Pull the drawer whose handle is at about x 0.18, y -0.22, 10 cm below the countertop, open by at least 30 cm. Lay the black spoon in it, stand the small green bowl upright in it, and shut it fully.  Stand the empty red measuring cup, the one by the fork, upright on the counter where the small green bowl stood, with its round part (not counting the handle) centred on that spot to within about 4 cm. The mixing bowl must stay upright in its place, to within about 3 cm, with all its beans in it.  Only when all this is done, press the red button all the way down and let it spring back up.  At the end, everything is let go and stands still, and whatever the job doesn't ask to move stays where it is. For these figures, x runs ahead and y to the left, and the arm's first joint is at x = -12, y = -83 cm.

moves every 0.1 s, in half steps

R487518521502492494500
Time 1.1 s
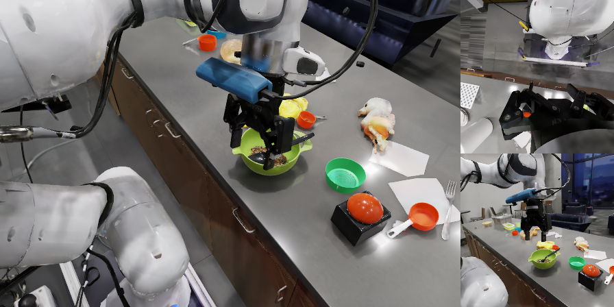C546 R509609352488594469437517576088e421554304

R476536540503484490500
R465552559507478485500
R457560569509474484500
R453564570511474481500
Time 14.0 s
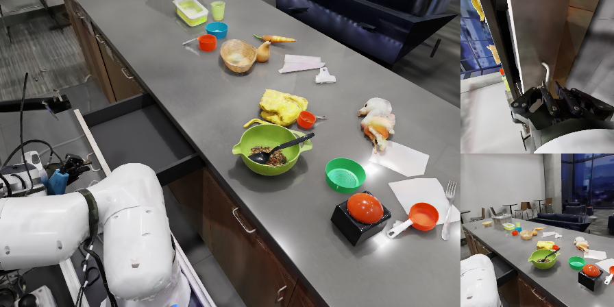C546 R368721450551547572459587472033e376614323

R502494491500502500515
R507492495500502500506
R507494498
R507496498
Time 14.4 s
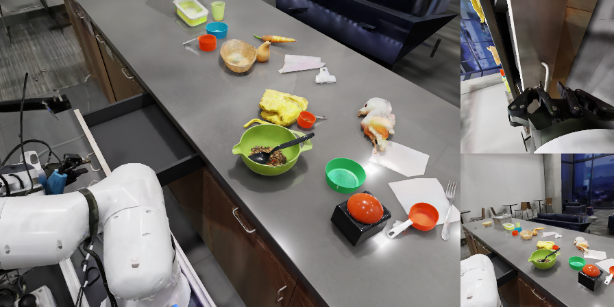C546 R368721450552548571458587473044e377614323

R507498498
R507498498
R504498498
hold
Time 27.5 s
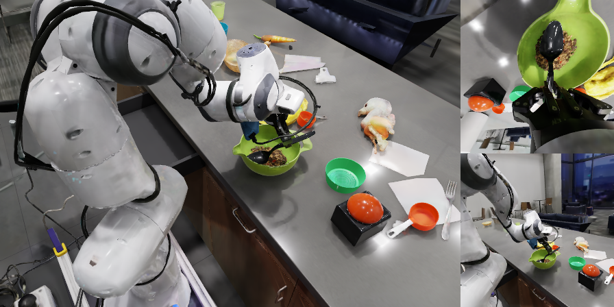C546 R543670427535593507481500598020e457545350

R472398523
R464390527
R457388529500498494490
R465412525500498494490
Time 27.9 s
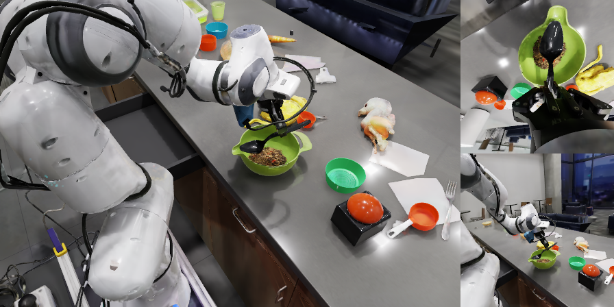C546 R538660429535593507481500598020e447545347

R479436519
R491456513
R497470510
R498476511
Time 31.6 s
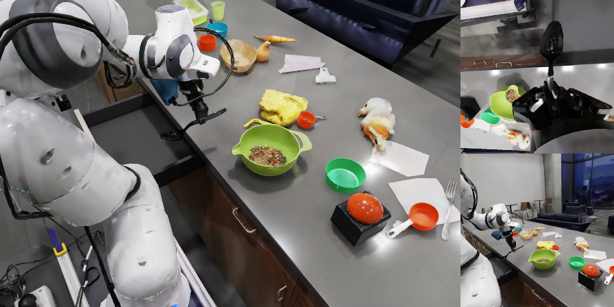C546 R475663443512599501454505588020e435546340

R404544529496494517490
R407544528497494516490
R412544532495492515490
R418544535497492513490
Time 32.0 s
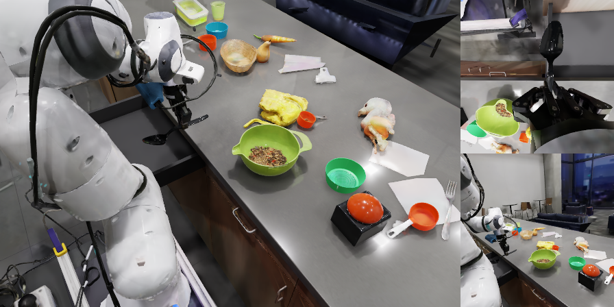C546 R461669445506600497449506586020e442545343

R416544539498492514490
R414544542501492517490
R406542546502494523490e712528576
R396544545501494530490
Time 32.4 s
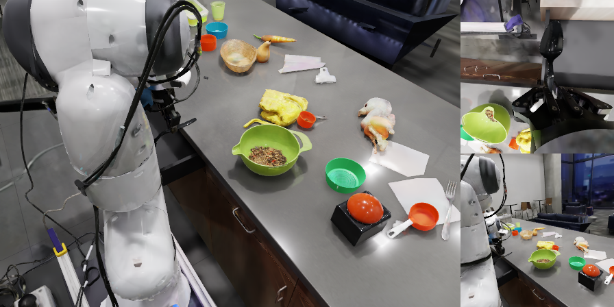C546 R451675447505600495443507582020e461545351

R394556541499494528490
R398564536499494523490
R409574535498496517490
R418582535498496514490
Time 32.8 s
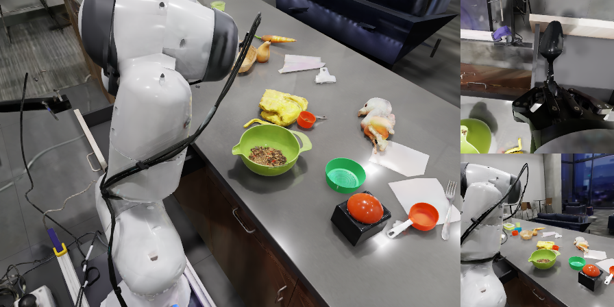C546 R439684450496600493439503579020e476552362

R435590536501498511490
R445596537502498510490
R459604536502500507490
R469606534502502507490
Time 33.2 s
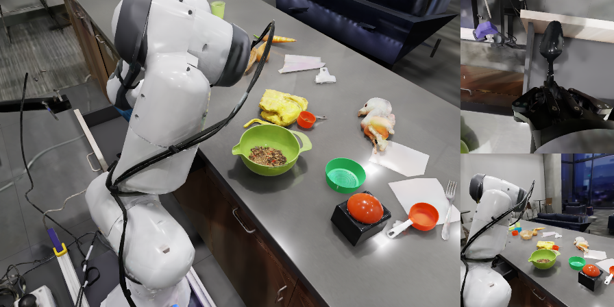C546 R433697452493599491437503578020e482560374

R474608533503504505490
R477604530505504504490e504570575
R478594526e498564567
R479582521
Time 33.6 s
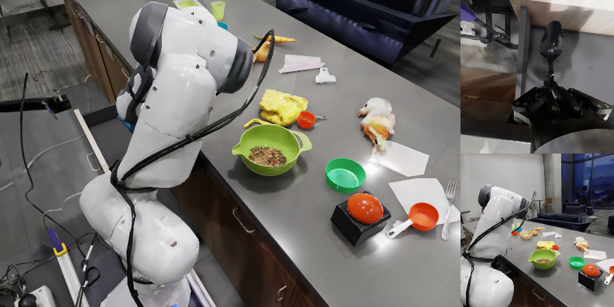C546 R432709454491599490438502578020e483568382

R480566520
R482554521
R485538521
R484532518
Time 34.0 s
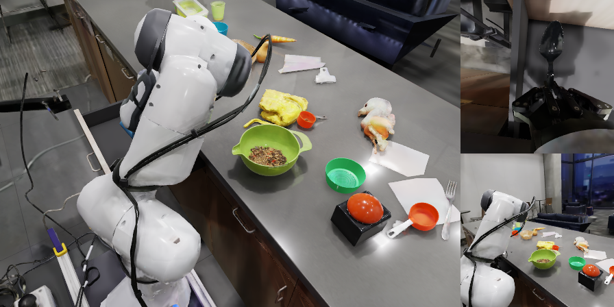C546 R432718454491599490438502578020e483573387

R486528517506502500490
R484530515
R484530515506502500490
R483530514507502501490
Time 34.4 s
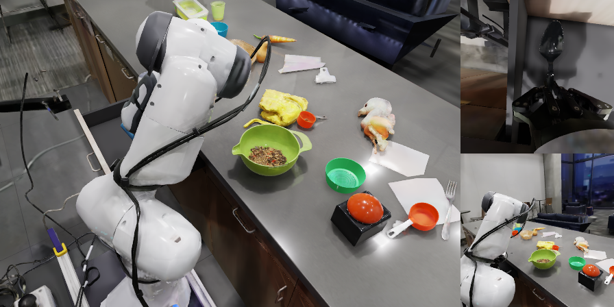C546 R432720455492599490438503578020e483575389

R483526514507502501490
R484524513507502501490
R485522514
R485518514
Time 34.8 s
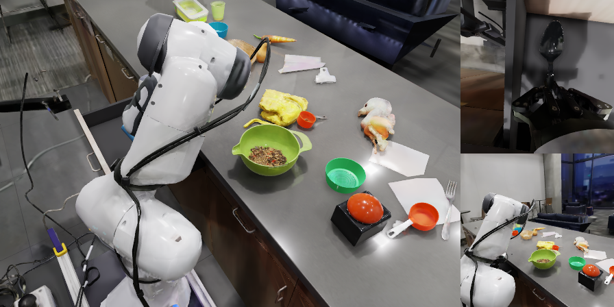C546 R432723455491599490438502578020e483577390

R484514513
R484512513
R484510513
R487510510
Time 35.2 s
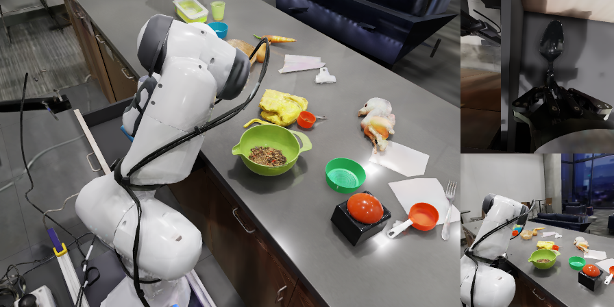C546 R431723456491599492438501578020e483577390

R490508505
R496508502500502500522
R500506500499500502522
R501504498499500502522
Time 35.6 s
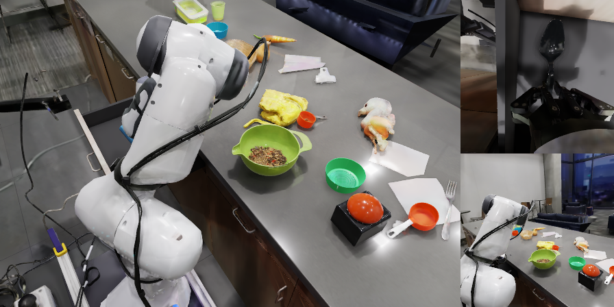C546 R430724456491599493439500579033e482578391

R501502498499500502514
R503498500500500500505
R502496501
R503494500
R503496500
R501496498
R501496498
R501496498
R501496498
R501496498
R501496498
R501496498
R501496498
R501496498
R501496498
R501498498
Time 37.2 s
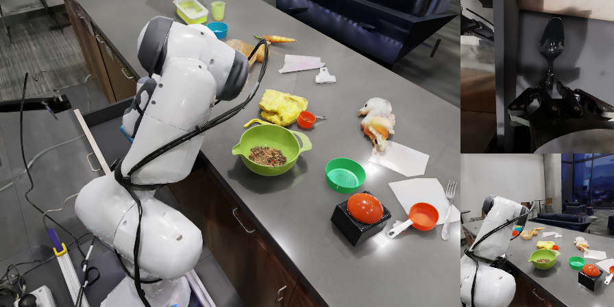C546 R430724457491599493439500579042e483579391

R501498496
R501500496
R501500496
R501500496
R501500496
R501500496
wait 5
R500454500502494501500
R501410498503490503500
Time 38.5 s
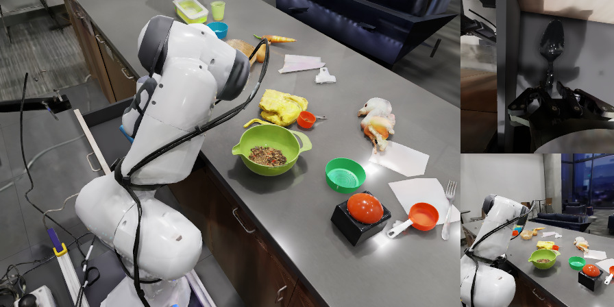C546 R429722457490599494437499578042e483577389

R509372489503486503500
R520354477502486501500
R537352463500484500500
R547358454501484498500
